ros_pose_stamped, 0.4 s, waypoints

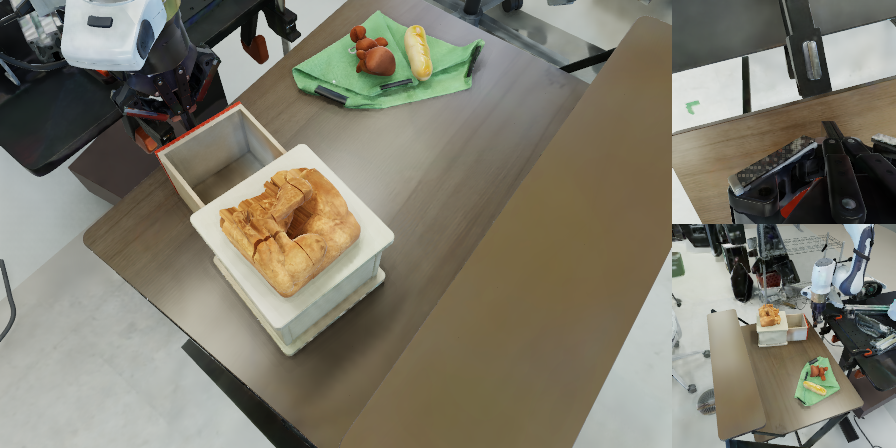R 419 -103 57, -1 1 -100, 15 99 1, 0. Camera 820 -266 535, -30 34 -89, 74 67 1
pose: {position: {x: 0.4194, y: -0.1033, z: 0.0572}, orientation: {x: -0.074, y: -0.997, z: -0.005, w: 0.005}}
gripper: {position: 0.0000}

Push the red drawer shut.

pose: {position: {x: 0.4215, y: -0.1023, z: 0.0572}, orientation: {x: -0.075, y: -0.997, z: -0.004, w: 0.004}}
gripper: {position: 0.0001}
